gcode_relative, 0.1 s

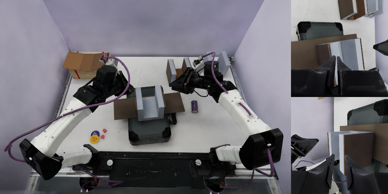R 296 -95 269, 48 77 -42, 1 -48 -88, 24. L 277 105 286, 73 -41 -54, -6 -83 56, 6. Camera -203 21 949, 54 2 -84, 0 -100 -2

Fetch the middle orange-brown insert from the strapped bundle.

T1 G91 G1 X17.0 Y16.3 Z11.3 A3.6 B0.5 C0.1 S56.4
T2 G91 G1 X10.7 Y17.2 Z-6.6 A6.0 B-4.2 C-2.1 S11.5
